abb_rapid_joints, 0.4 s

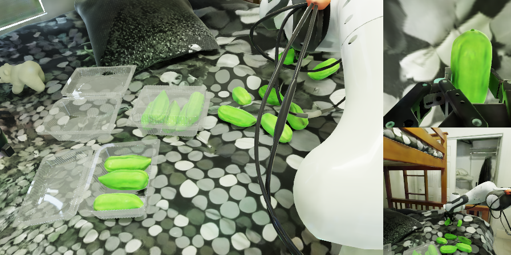R joints 3 68 0 -56 4 142 -115, 847 39 53, 29 4 -96, -87 -42 -28, 48. Camera -250 176 724, 72 16 -67, 13 -99 -10
MoveAbsJ [2.6,68.0,-0.3,-56.4,3.6,142.4,-115.2], vmax, fine, tool0;
g_MoveTo 48.3;

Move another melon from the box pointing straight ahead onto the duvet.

MoveAbsJ [2.7,69.3,-0.4,-55.2,3.5,144.4,-115.1], vmax, fine, tool0;
g_MoveTo 12.9;
